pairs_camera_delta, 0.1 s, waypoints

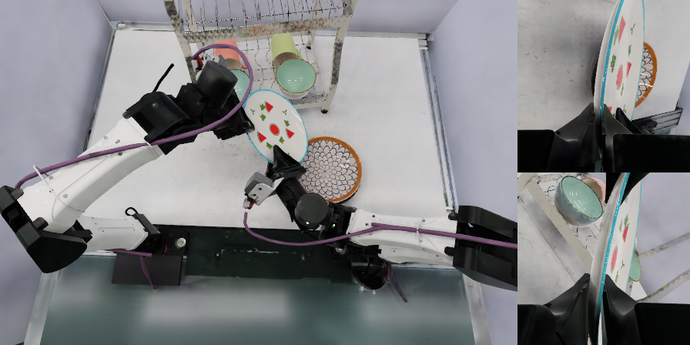R 37 -49 673, -53 -80 29, 53 -58 -62, 10. L -23 -110 645, 42 -27 87, 83 -27 -49, 6. Camera 827, 0 -30 -95

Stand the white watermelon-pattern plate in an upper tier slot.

R: position x=-2 y=+3 z=+2 rotation rx=-0.4 ry=-0.8 rz=-0.6 grip=-10 | L: position x=+0 y=+0 z=+0 grip=-6
